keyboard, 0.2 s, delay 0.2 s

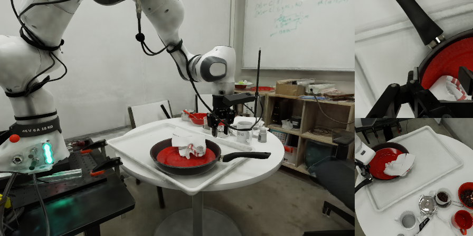R 169 307 801, -1 100 -1, -86 -2 -51, 58. Camera 450, -1 28 96, 100 3 0

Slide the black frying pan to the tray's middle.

> d5 f4 s11 q7 x1
